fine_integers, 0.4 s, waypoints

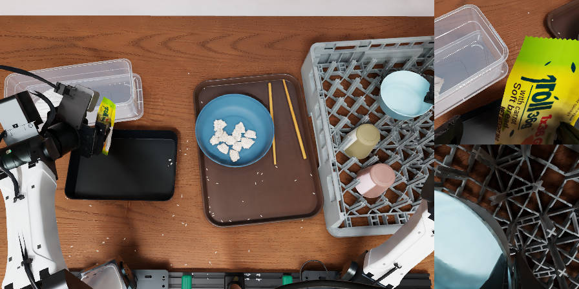R 407 -446 166, 25 8 -97, -24 -96 -14, 4. L 332 298 202, 63 -29 -72, -40 -92 1, 61. Camera 26 39 914, 34 0 -94, 0 -100 0
40695,-44644,16606,-29826,3891,-3583,424,33238,29848,20230,27108,-5612,10896,6115

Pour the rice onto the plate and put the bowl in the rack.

41902,-45520,15487,-29332,3888,-3940,0,33239,29848,20230,27108,-5622,10896,6158
